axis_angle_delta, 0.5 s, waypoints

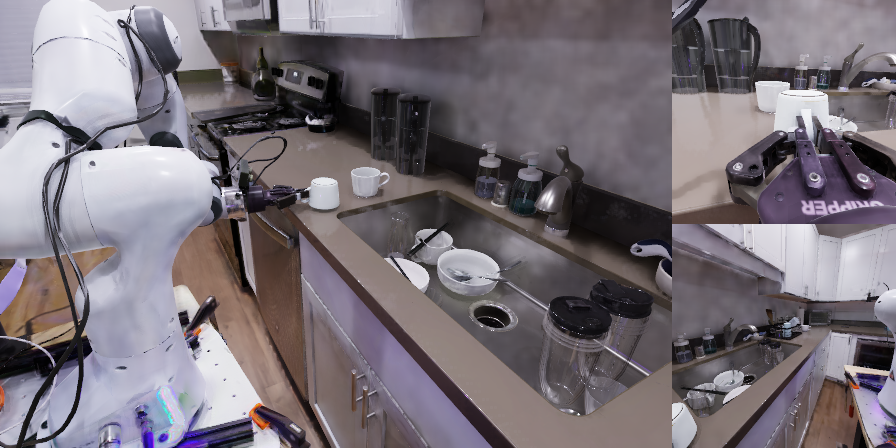R 507 383 46, 92 -39 3, -39 -92 3, 14. Camera -16 -494 471, 52 72 -46, 81 -59 -2

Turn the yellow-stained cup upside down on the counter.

position: 0.3 0.7 -1.1; rotation: 0.07 -0.99 0.13 4.2; gripper: 0.0
